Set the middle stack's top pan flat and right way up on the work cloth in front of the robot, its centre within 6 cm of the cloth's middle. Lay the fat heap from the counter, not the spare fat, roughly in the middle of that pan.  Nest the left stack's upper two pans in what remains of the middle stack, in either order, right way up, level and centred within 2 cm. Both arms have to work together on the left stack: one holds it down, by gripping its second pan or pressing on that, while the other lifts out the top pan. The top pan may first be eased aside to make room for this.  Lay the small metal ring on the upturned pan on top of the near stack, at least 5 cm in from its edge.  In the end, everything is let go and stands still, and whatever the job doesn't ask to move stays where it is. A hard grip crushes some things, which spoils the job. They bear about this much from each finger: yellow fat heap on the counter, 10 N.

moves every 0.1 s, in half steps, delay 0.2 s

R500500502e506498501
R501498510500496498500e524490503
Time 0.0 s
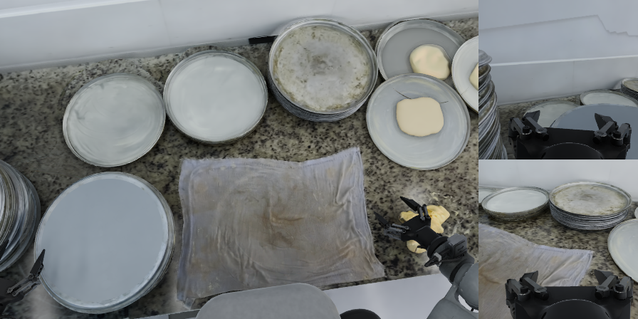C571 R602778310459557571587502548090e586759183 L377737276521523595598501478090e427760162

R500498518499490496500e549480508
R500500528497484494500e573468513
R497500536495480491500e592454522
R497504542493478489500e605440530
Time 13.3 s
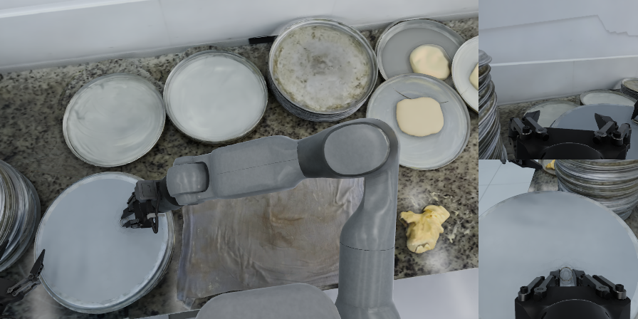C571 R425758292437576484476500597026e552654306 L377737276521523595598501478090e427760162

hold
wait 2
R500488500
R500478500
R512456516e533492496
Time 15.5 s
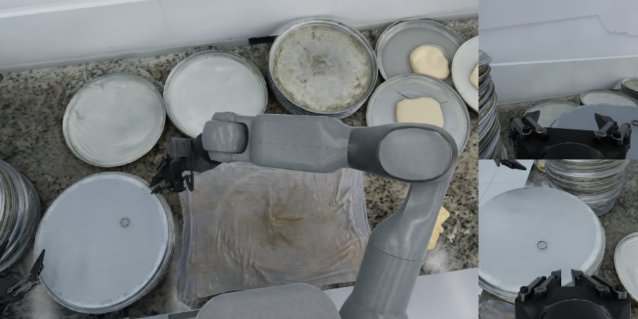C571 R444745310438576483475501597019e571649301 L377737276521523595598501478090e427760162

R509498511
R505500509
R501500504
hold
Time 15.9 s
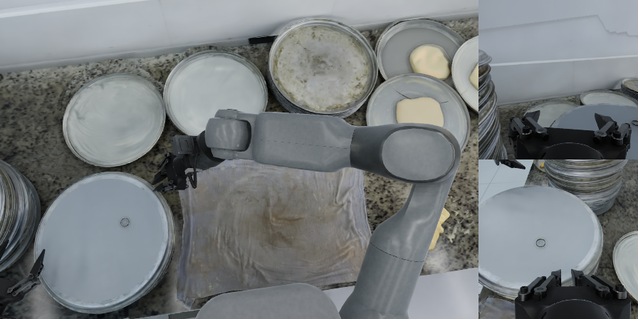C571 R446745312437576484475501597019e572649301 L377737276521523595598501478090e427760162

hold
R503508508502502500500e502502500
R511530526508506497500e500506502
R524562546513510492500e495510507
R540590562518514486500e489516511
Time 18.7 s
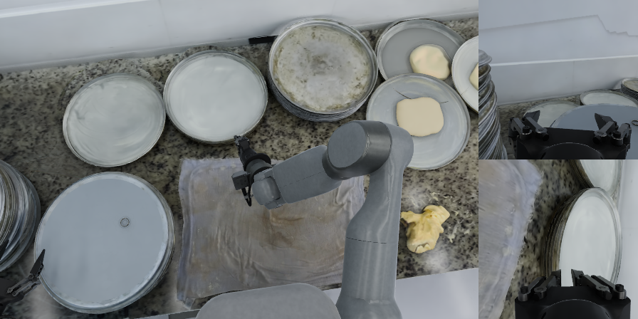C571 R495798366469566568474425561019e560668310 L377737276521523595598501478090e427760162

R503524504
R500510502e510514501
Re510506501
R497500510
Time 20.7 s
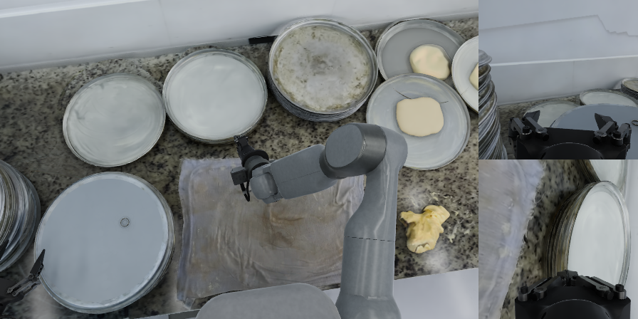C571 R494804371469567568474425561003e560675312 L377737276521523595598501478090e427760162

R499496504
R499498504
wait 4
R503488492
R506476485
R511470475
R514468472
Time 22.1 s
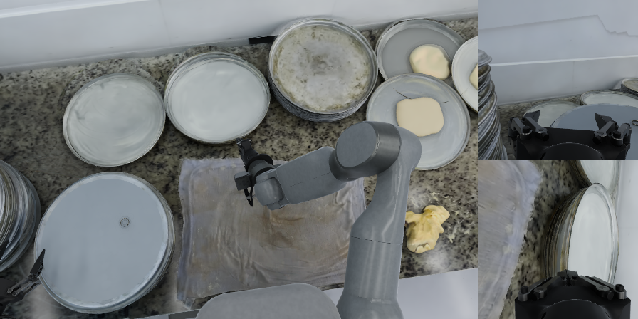C571 R497798365468565569474424560003e564670310 L377737276521523595598501478090e427760162

R507510481
R502508486
R499506490496500498521
R499506492496500498521
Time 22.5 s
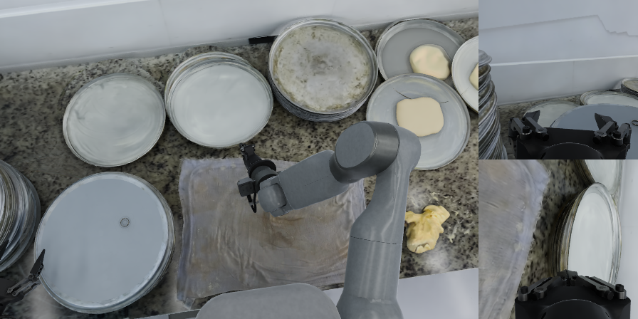C571 R499799362469565569475424560003e564669310 L377737276521523595598501478090e427760162

R499502494498500498517
R501504494498500500505
R499504494
R501502496
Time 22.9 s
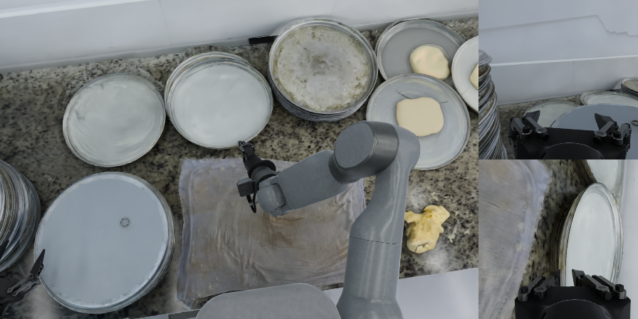C571 R499799362469566569474425561022e563669310 L377737276521523595598501478090e427760162

R501502496
hold
hold
R497508508
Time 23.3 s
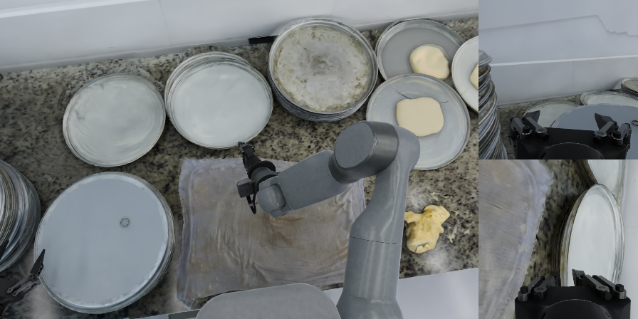C571 R499799361469566568474425561022e563669310 L377737276521523595598501478090e427760162

R494516515
R491518519
R490518515
R493512509
R496506501
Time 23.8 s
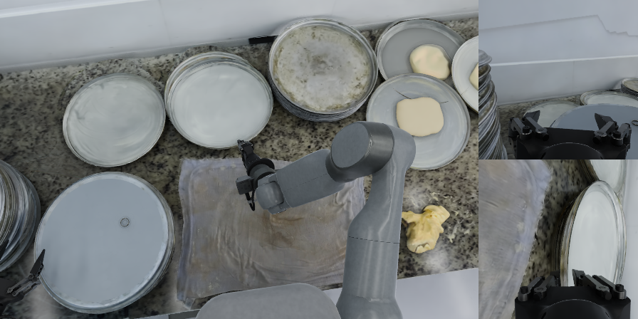C571 R498802364469566568474425561022e562671311 L377737276521523595598501478090e427760162

R496502499500500500478
R496500499500500500478
R498502500500500500487
R498500500502498500493
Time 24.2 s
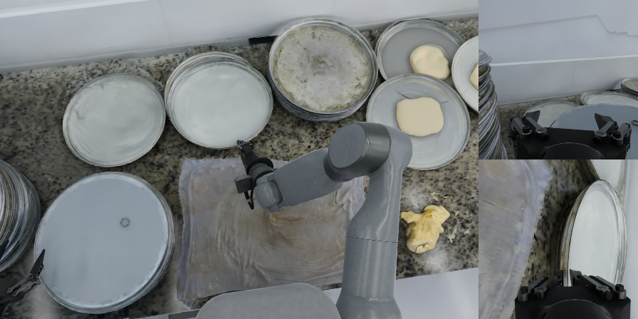C571 R497803365470567568474425561011e561672311 L377737276521523595598501478090e427760162

R498498500502498500493
R498498500500500500493
hold
hold
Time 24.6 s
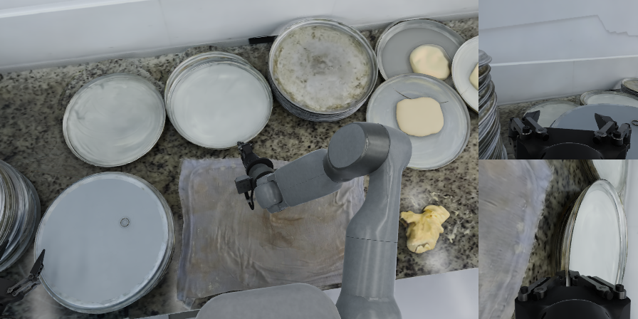C571 R498803365469566568474425561007e561672311 L377737276521523595598501478090e427760162

R498482500
R498464500
R499440504
R503424510
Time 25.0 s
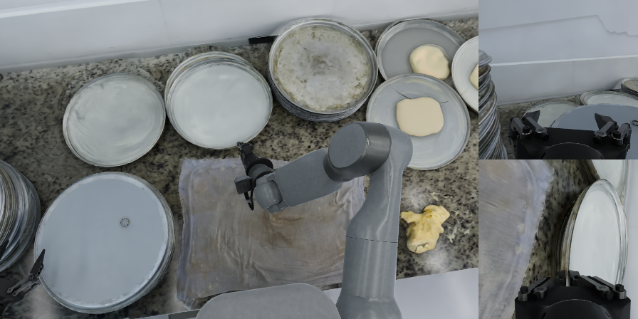C571 R497802364469567568474426562007e561670311 L377737276521523595598501478090e427760162

R501408510
R501398510
R501430510
R500468512
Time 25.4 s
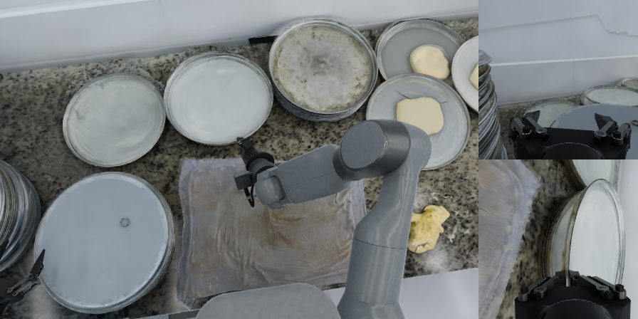C571 R497788363470568567473426562007e564660307 L377737276521523595598501478090e427760162

R503496504e494494497
R504498502
R501496504
R501496506
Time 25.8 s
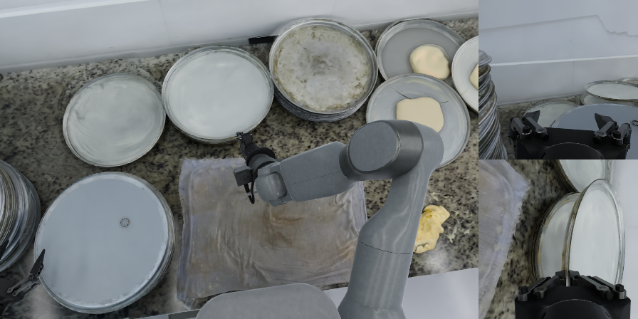C571 R497782364469567568474426562007e566654305 L377737276521523595598501478090e427760162

R501496504
R501496504
hold
hold
hold
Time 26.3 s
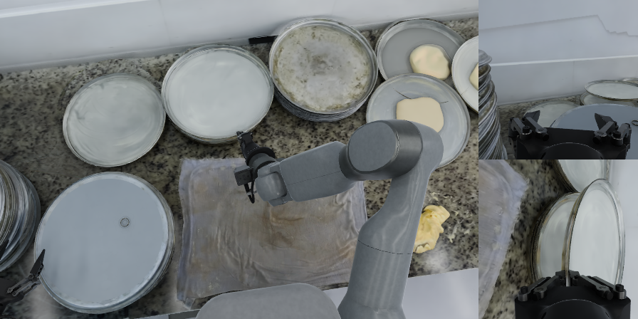C571 R497782364469567568474425561007e566653304 L377737276521523595598501478090e427760162

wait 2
R521502493500484500493
R541502483500468500493
R567506480500466498493
R571506483500466498493
R569508483498466498493
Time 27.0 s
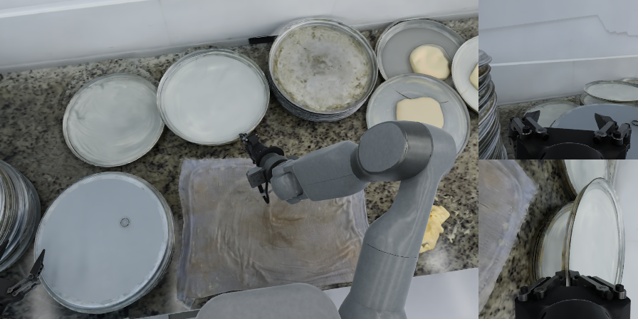C571 R500782362458566562465425556007e570651302 L377737276521523595598501478090e427760162

R568506487501466496493
R568504489500466498493
R564504486500466498493
R566506488502466498493e561514484
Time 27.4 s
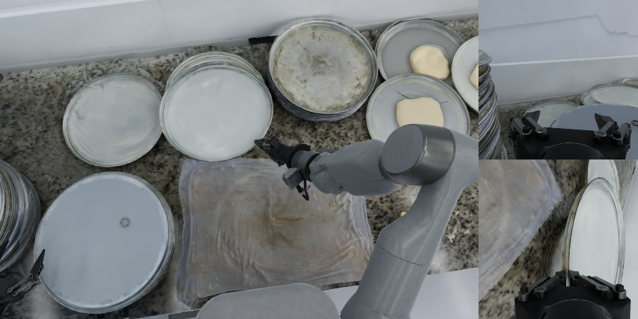C571 R511783357442566548451425544008e578648298 L377737276521523595598501478090e427760162

R560506486502466498493e571522483
R560506486500468500493
R557508483500468502493
R555514479500466500493e554536489
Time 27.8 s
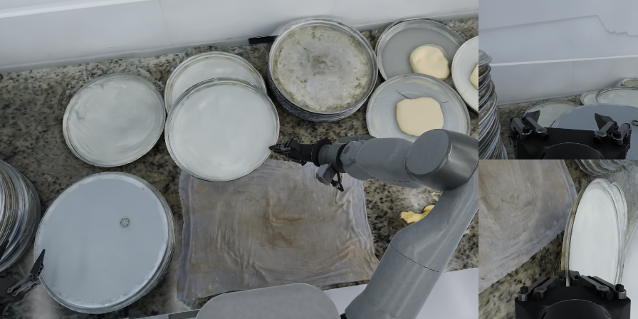C571 R522783352432567530440425528007e588650296 L377737276521523595598501478090e427760162

R554518475500466498493e558542487
R554514473500474502493
R555516467500480502493
R555520461500482500493
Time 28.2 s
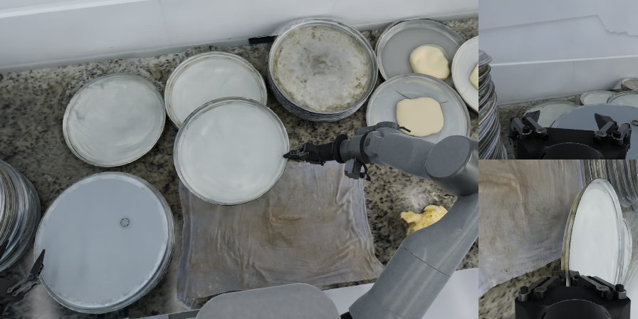C571 R533785347426567511434426511008e596656294 L377737276521523595598501478090e427760162

R552524454498482500493e545530482
R549526452498482500493e547532480
R545524451500482502493
R526514469500490502493
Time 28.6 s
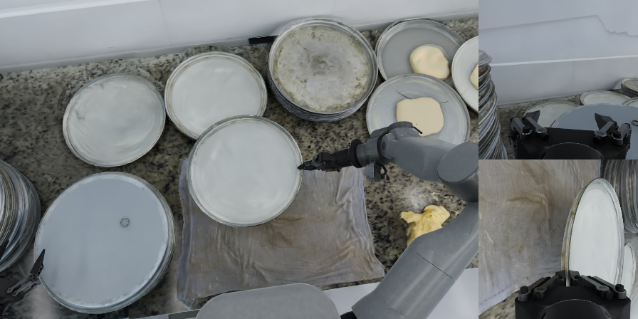C571 R544789338426567499433426501008e603660292 L377737276521523595598501478090e427760162

R526518467500490502493
R534522454500482502493
R546532443498480500493e521528491
R529522465498490500493e522520489
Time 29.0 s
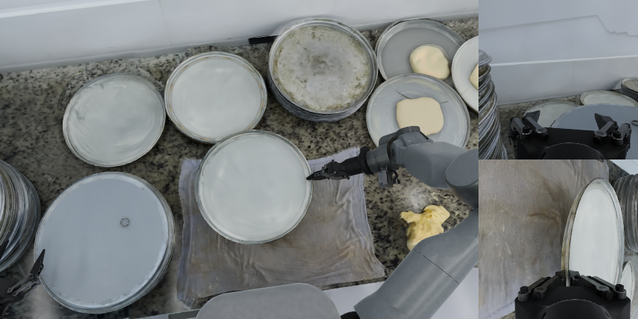C571 R550792330425566491434425493008e607664290 L377737276521523595598501478090e427760162

R522524471498494502493
R527534461500488502493
R532542454498486500493
R525552463498494500493
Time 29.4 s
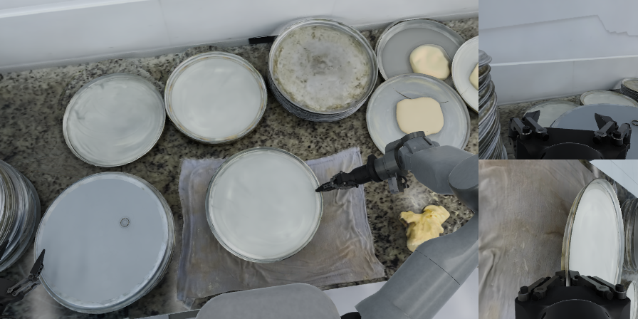C571 R557797323427566484435425486008e610669289 L377737276521523595598501478090e427760162

R518564472e514550498
R514562474e517552496
R506548483
R499538492
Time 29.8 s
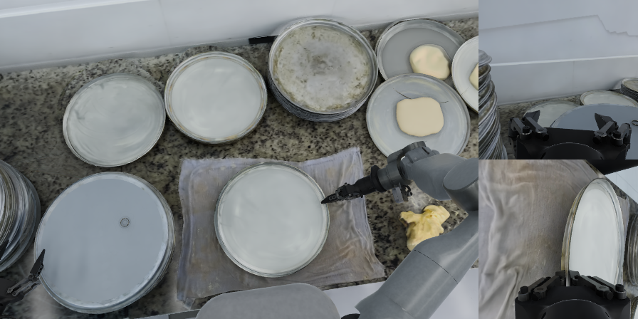C571 R563807317428566480436425483008e611676290 L377737276521523595598501478090e427760162

R497532496
R497526496
R497520496
R497516496
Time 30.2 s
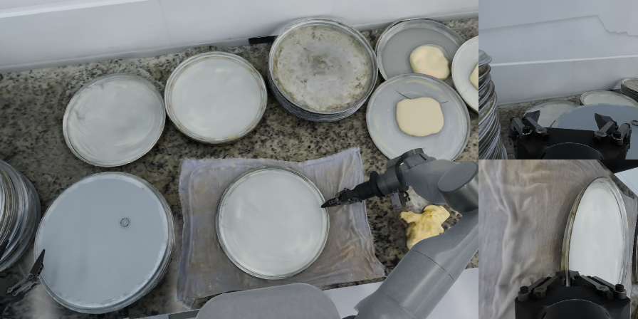C571 R564814316428566481436425484007e611682291 L377737276521523595598501478090e427760162

R495510495
R495506495
R492500497500500500514
R493498495500500500510
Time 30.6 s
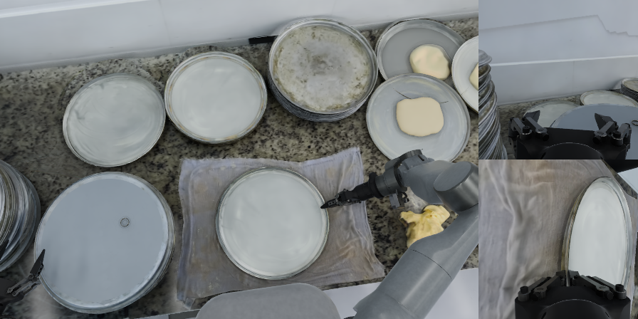C571 R564816316428566481436425484006e611684292 L377737276521523595598501478090e427760162

R495498495500500500508
R499502496
R510494499
R522484501
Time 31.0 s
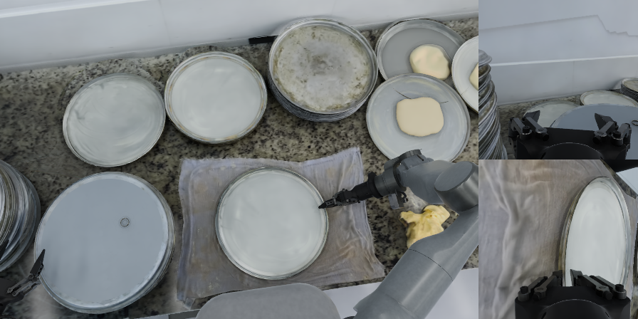C571 R563815316428566481436425484015e611684291 L377737276521523595598501478090e427760162

R537464507
R545450510
R539422513
R527400508
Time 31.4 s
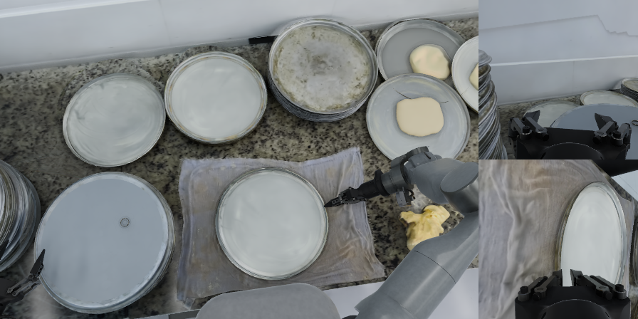C571 R567810316427566480436425484016e612680289 L377737276521523595598501478090e427760162

R509382507
R501380506e526420437
R498428504e520456456
R497474506
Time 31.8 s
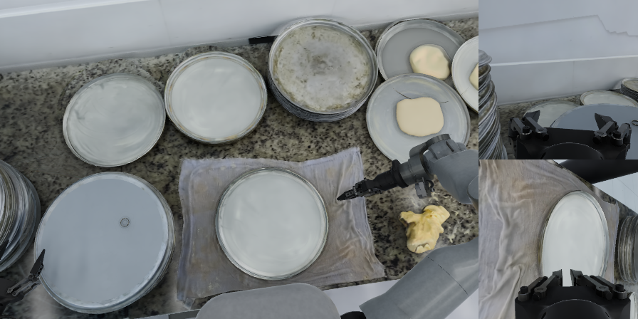C571 R572790317428566480435425485016e616667282 L377737276521523595598501478090e427760162

R501502494
R501506494
R501506494
R501506494
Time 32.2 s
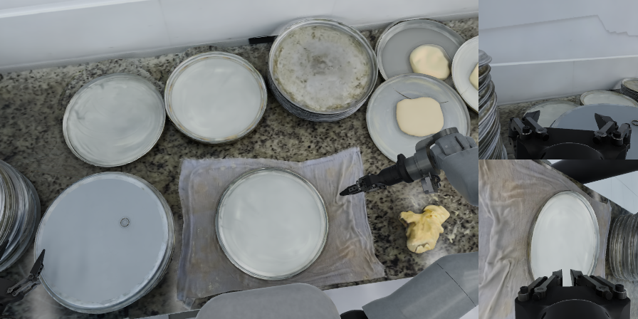C571 R572783318427566481436425484016e618662277 L377737276521523595598501478090e427760162

R501504496
R501504496
hold
hold
hold
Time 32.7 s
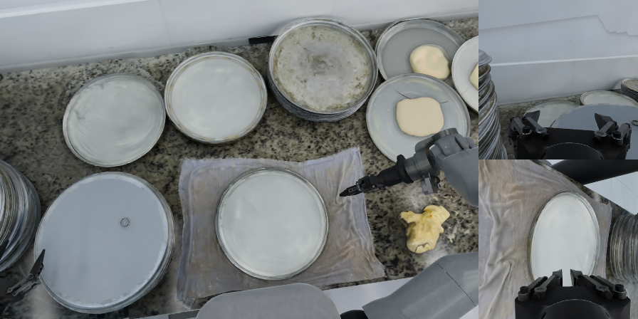C571 R572783318428566481436425484016e618662277 L377737276521523595598501478090e427760162

hold
R495502505e497500506
R483506524506498499500e490502513
R461510551514494498500e483504524
R434512576520494499500e473510535
R407518593524494499500e466516546
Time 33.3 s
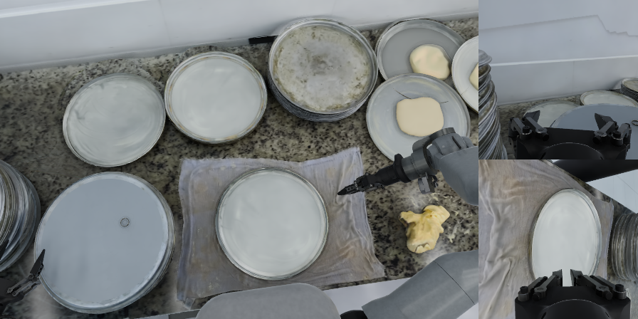C571 R570785321428567482435426482016e617663279 L377737276521523595598501478090e427760162

R380520603528494502500e459524553
R348520611529496506500e450534560
R318520612529500510500e443544563
R295518603526506514500e439556565
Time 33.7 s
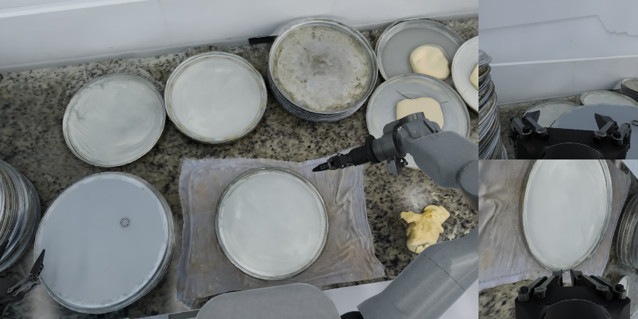C571 R550788341428570494436431467016e611667287 L377737276521523595598501478090e427760162

R277512590520510517500e436566560
R266506575514516520500e432578558
R265502558507522525500e431588550
R273502539497526526500e430596541
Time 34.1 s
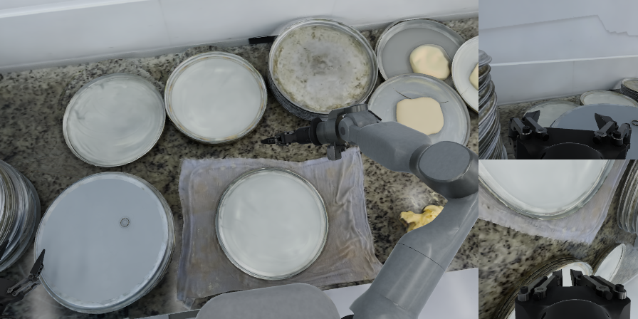C571 R511791363423562513439432459016e599678299 L377737276521523595598501478090e427760162

R290504521489530525500e431600531
R310504506481532524500e433600522
R334510489473532523500e438598512
R359512482469532520500e443594503
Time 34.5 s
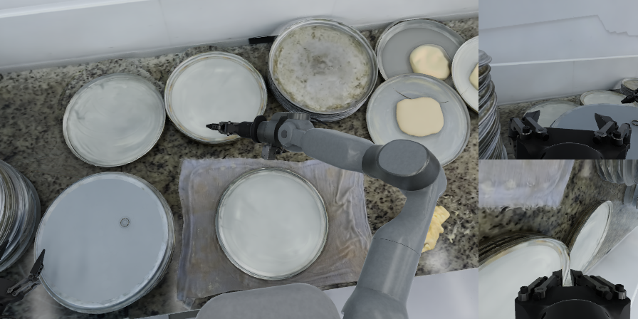C571 R469791374419550530443422475016e587696306 L377737276521523595598501478090e427760162

R385516473465528518500e450586496
R405518468466524516500e457574492
R429516471470520512500e465560489
R447512473477514509500e473544490
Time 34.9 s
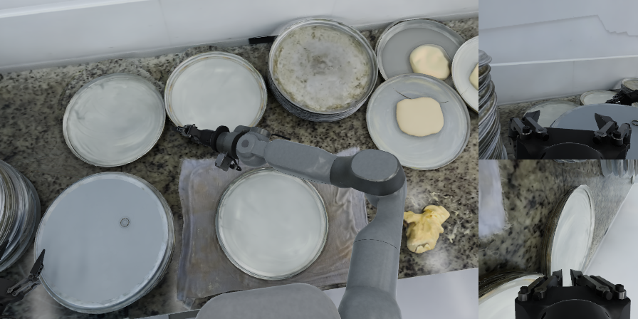C571 R445795371421548537450413506016e576713307 L377737276521523595598501478090e427760162

R468506484487508506500e483526494
R485500494496502501500e492512497
R496498501
R496494503
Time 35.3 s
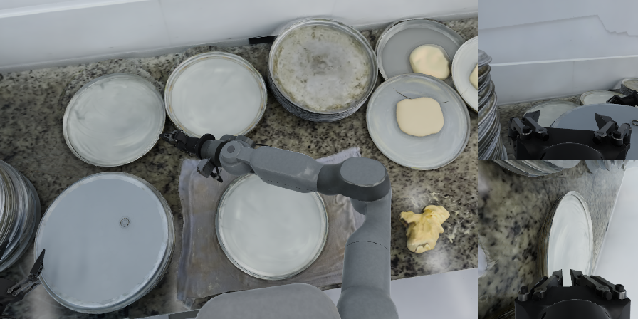C571 R436798367422549538456413522016e572721305 L377737276521523595598501478090e427760162

R496498501
R496498499
R498498500
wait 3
L500500502e494498499
L499498510497504506500e480494499
L501496520494510511500e456484500
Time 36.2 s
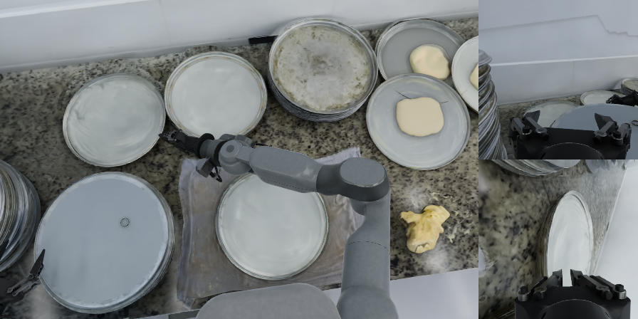C571 R436797367422550538456413522016e572722305 L377737276521523595598501478090e426759162

L500496530492516517500e433476501
L501498538489520521500e417466503
L502498545486524526500e404454508
L504500549482526530500e393442514
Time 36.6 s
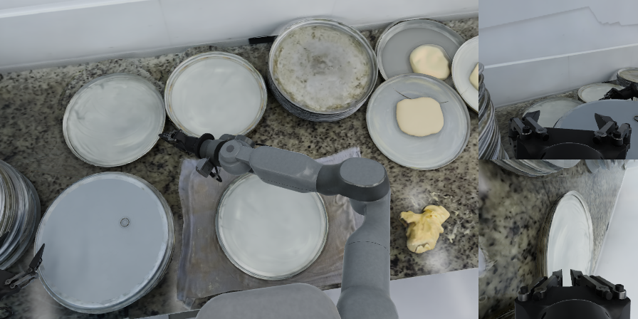C571 R436797367422550538456413522016e572722305 L377736281526529592595509470090e416755163

L505500553480528534500e386428522
L507502555479532536500e385416530
L509508556479532538500e388404540
L507512555476532541500e395394549
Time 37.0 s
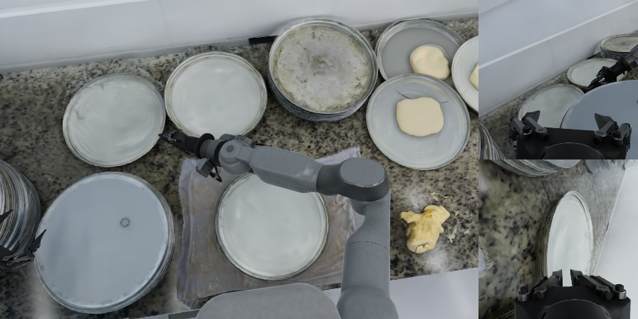C571 R436797367422550538456413522016e572722305 L378735292534547581583525450090e395743167

L505514553474534543500e401384560
L503514551474534545500e412376571
L500516546474532545500e428372575
L499514542474530545500e443372581
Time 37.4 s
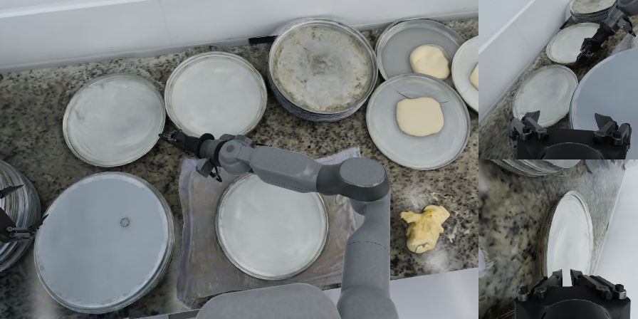C571 R436797367422550538456413522016e572722305 L380737303534570563558537428090e374720178

L495514540474528545500e459374585
L493512537474528543500e473380587
L491506535476526541500e487390585
L490502531481522538500e498400578
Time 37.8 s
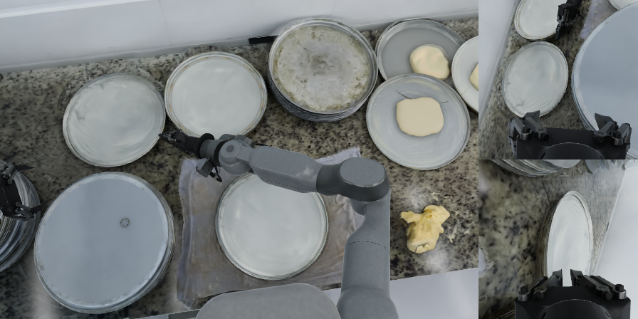C571 R436797367422550538456413522016e572722305 L379740311519589542528537411090e362695194

L487498525483520534500e506410565
L487496525486518528500e510426560
L489494521489514525500e512442550
L490498513492508517500e511458538
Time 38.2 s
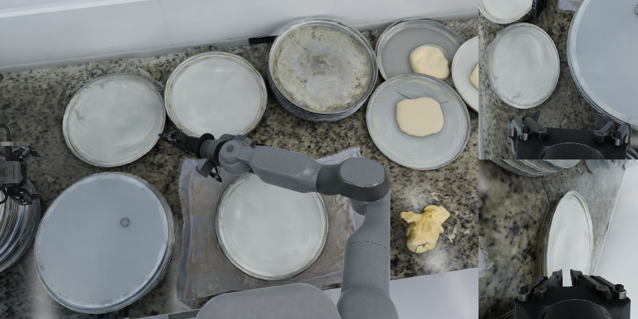C571 R436797367422550538456413522016e572722305 L378740317500596528504528404090e362675209

L495502505495504509500e507476521
L496500503e503492508
hold
hold
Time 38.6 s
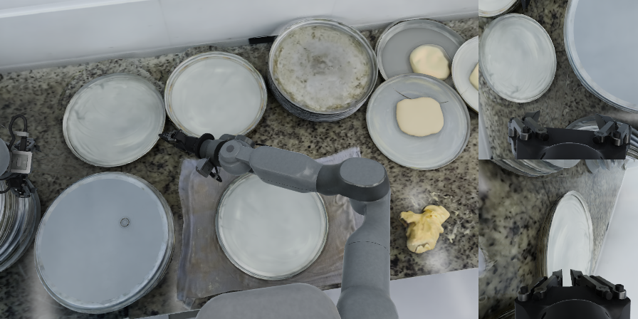C571 R436797367422550538456413522016e572722305 L376740320492597524496523403090e363667216

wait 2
L499506508e501496508
L493520525501496496500e505492523
L484542546499488492500e508488545
L471564569501482492500e513488568
L462582590503478492500e521492587
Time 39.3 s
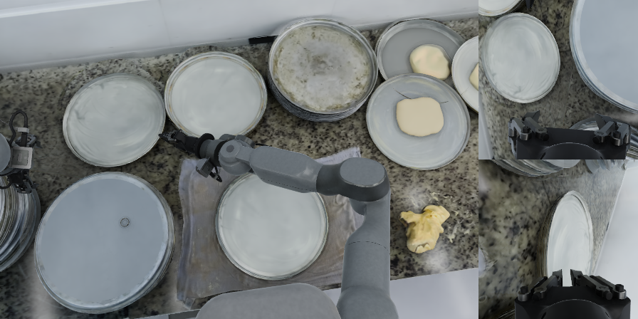C571 R436797367422550538456413522016e572722305 L376742324493597524498524403090e364666220

L454598603505474493500e527504604
L447614612509470495500e534520613
L445626614512470500500e539540618
L443632610514470504500e545558617
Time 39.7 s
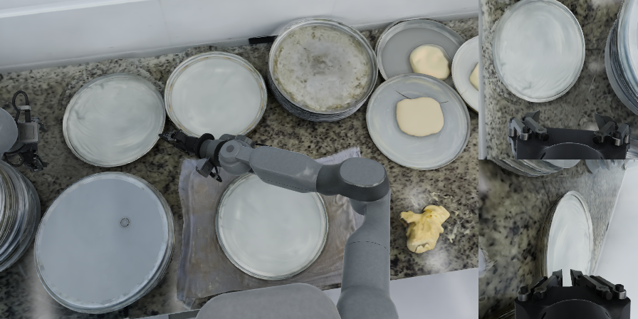C571 R436797367422550538456413522016e572722305 L370759344495596528514528405090e369666238

L448634602515472506500e550572609
L456626591515476508500e552582595
L464614572515480508500e549584577
L473596555515482508500e543576556
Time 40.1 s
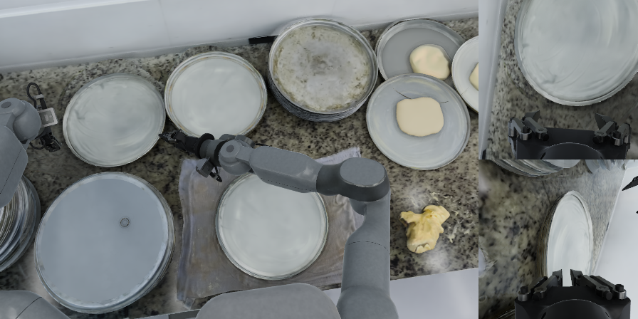C571 R436797367422550538456413522016e572722305 L361785367487592537531539413090e378677260

L479572536511486507500e535560539
L489544521505492505500e523538523
L491516507e509516509
L494500501
